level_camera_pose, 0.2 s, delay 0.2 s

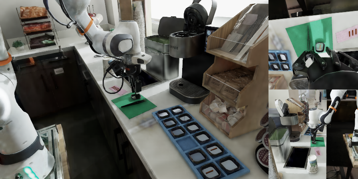R -33 438 743, 2 100 -2, -30 2 95, 56. Camera 468, -4 49 87, 100 9 0
R492609436502600498470502595056

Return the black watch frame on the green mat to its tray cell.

R491609437500600500469500595056
